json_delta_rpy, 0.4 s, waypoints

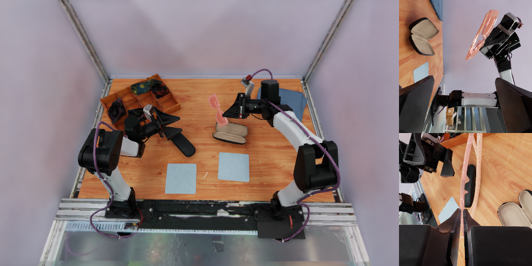R 351 -90 207, 32 89 -33, 57 -46 -68, 5. L 332 115 154, 52 -85 -2, 4 0 100, 88. Camera -183 -6 952, 51 3 -86, 2 -100 -2

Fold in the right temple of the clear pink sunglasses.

{"right": {"position": {"x": -16.1, "y": -11.7, "z": -7.5}, "rotation": {"roll": -17.7, "pitch": -14.4, "yaw": 7.6}, "grip": 0.00}, "left": {"position": {"x": -2.9, "y": -2.0, "z": 4.0}, "rotation": {"roll": 0.1, "pitch": -1.0, "yaw": -0.5}}}
